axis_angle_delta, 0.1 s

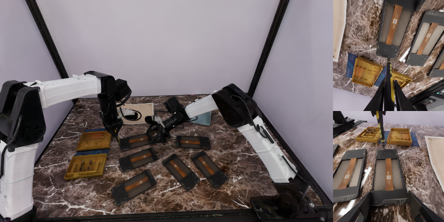R 377 30 13, -14 85 -51, 99 16 -1, 73. L 332 180 106, -1 6 -100, -89 -46 -2, 15. Camera -183 1 622, 77 -7 -63, -10 -99 -1

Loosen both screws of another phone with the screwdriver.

right position: 0.0 0.0 0.0; rotation: 0.58 0.65 -0.49 0.1; gripper: 6.2
left position: -0.3 -0.6 -1.3; rotation: 0.00 0.04 1.00 23.7; gripper: 0.0
